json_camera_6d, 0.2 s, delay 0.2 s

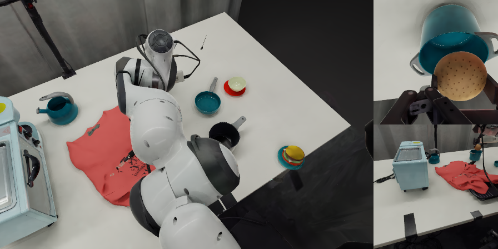R -129 -238 999, -16 -2 99, -96 24 -15, 62. Camera 871, 0 -51 -86
{"arm": {"position": [-0.129, -0.238, 0.999], "rotation": [0.234, 0.971, 0.059, -0.958, 0.240, -0.154], "gripper": 0.062}}

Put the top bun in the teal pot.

{"arm": {"position": [-0.130, -0.234, 1.029], "rotation": [0.229, 0.968, 0.103, -0.957, 0.243, -0.157], "gripper": 0.049}}
